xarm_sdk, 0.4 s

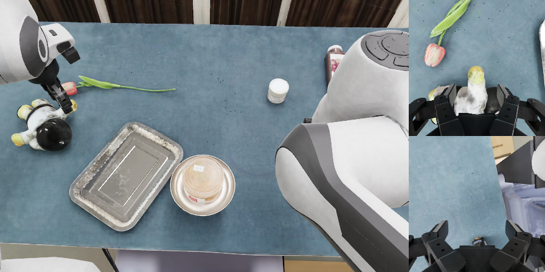R 271 -162 221, -1 0 -100, -99 16 1, 85. L 462 418 93, -1 0 -100, -66 -75 0, 60. Camera 3 -3 811, 49 6 -87, 12 -99 0
right.set_servo_cartesian([270.9, -161.9, 221.0, 179.6, 0.0, -99.4])
right.set_gripper_position(845)
left.set_servo_cartesian([462.0, 418.2, 92.8, 179.7, 0.6, -41.2])
left.set_gripper_position(600)

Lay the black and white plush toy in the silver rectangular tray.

right.set_servo_cartesian([270.7, -162.1, 220.9, 179.6, 0.0, -99.4])
right.set_gripper_position(850)
left.set_servo_cartesian([461.8, 418.6, 46.6, 180.0, 0.1, -41.1])
left.set_gripper_position(596)
